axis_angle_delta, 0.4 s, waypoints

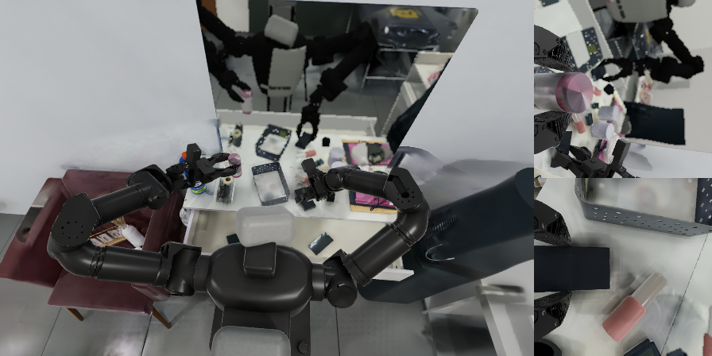R 435 -168 17, 29 15 -94, 43 -90 -1, 57. L 441 135 267, 61 -73 -31, -77 -64 0, 46. Camera -194 -28 1129, 55 3 -84, 7 -100 1

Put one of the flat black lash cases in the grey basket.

right position: 0.6 0.1 7.4; rotation: 0.27 -0.96 -0.10 1.3; gripper: 4.5
left position: 0.0 0.0 0.0; gripper: 3.4
